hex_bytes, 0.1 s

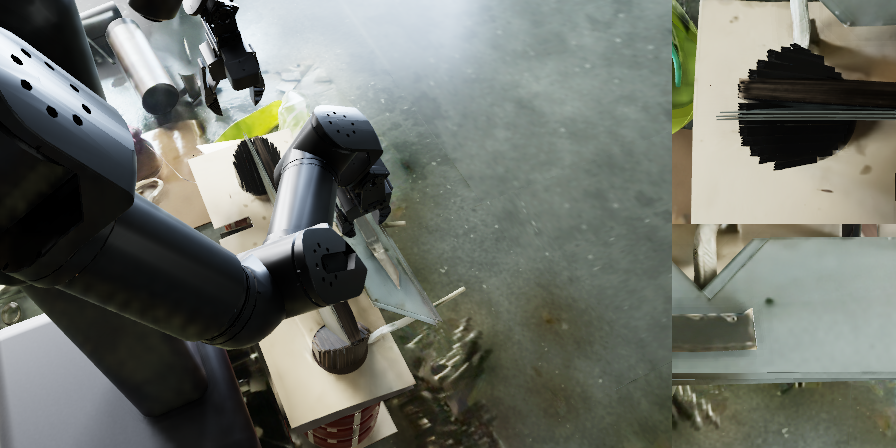R 52 904 592, 7 99 15, 90 -13 41, 42. L -190 837 821, 0 100 0, -91 0 -41, 63. Camera 974, 0 84 55, 100 0 0

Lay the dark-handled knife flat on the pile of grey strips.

7C17FF73D8008008008CB800800800800800800526
